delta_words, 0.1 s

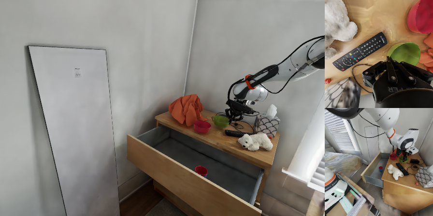R 504 441 992, -14 98 14, -75 -20 63, 3. Camera 504, 3 35 94, 100 -7 0

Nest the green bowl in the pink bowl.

R left 12 up 48 near 9 tipnear 1 close 3
